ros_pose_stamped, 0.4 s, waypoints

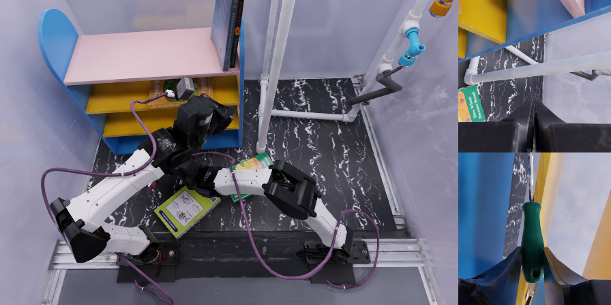R 333 211 156, 79 55 -29, 23 18 96, 24. L 310 27 362, 89 -34 -30, 5 -60 80, 0. Camera -181 18 963, 51 2 -86, 0 -100 -3
right_pose: {position: {x: 0.3334, y: 0.2112, z: 0.1556}, orientation: {x: 0.368, y: 0.715, z: 0.525, w: 0.279}}
right_gripper: {position: 0.0239}
left_pose: {position: {x: 0.3095, y: 0.0272, z: 0.3619}, orientation: {x: 0.766, y: 0.253, z: 0.460, w: 0.371}}
left_gripper: {position: 0.0000}

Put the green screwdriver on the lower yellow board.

right_pose: {position: {x: 0.3330, y: 0.2171, z: 0.1840}, orientation: {x: 0.375, y: 0.690, z: 0.550, w: 0.284}}
right_gripper: {position: 0.0000}
